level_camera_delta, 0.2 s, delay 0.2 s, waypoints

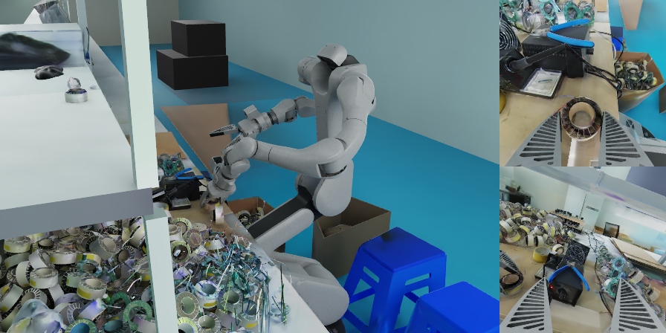R -133 612 1960, -89 34 -31, -42 -31 85, 119. L -149 786 1741, -31 75 59, 88 0 47, 71. Camera 816, 0 34 94, 100 0 0

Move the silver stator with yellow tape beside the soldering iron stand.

L506506491500499499494
